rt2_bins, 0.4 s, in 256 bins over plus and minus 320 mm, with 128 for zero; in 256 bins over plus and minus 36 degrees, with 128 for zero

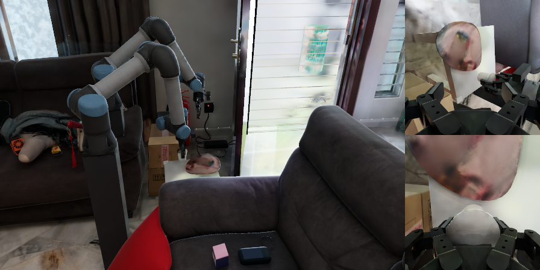R 411 126 459, 0 0 -100, 0 -100 0, 56. L 548 352 612, -15 -70 -70, -14 -68 72, 85. Camera 238 -1575 1467, 15 88 -46, 98 -17 0

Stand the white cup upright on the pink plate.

0 129 128 128 128 128 128 88 128 128 128 128 128 128 0
